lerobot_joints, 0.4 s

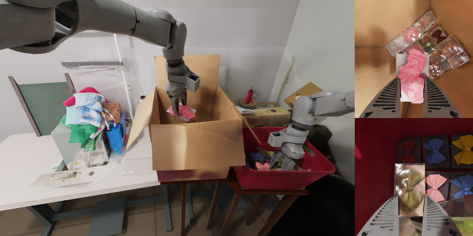R joints 55 -49 -150 -59 41 9 67, 481 -444 61, -18 11 -98, 98 -1 -18, 63. L joints -71 13 125 -71 -36 12 -62, 662 14 312, 28 -9 -95, -79 54 -29, 60. Base. Camera 49 27 653, 84 0 -54, 0 -100 -1
{"right_j1.pos": 54.6, "right_j2.pos": -49.3, "right_j3.pos": -150.4, "right_j4.pos": -58.6, "right_j5.pos": 41.1, "right_j6.pos": 8.9, "right_j7.pos": 67.2, "right_grip.pos": 53, "left_j1.pos": -71.2, "left_j2.pos": 12.7, "left_j3.pos": 125.4, "left_j4.pos": -70.6, "left_j5.pos": -36.4, "left_j6.pos": 11.8, "left_j7.pos": -61.7, "left_grip.pos": 50, "forward.pos": 0.0, "left.pos": 0.0, "turn_left.pos": 0.0}

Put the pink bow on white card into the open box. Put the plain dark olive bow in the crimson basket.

{"right_j1.pos": 55.0, "right_j2.pos": -48.1, "right_j3.pos": -152.8, "right_j4.pos": -58.2, "right_j5.pos": 43.6, "right_j6.pos": 9.9, "right_j7.pos": 66.4, "right_grip.pos": 49, "left_j1.pos": -60.4, "left_j2.pos": 6.5, "left_j3.pos": 125.8, "left_j4.pos": -61.4, "left_j5.pos": -43.8, "left_j6.pos": 26.3, "left_j7.pos": -64.2, "left_grip.pos": 46, "forward.pos": 0.0, "left.pos": 0.0, "turn_left.pos": 0.0}
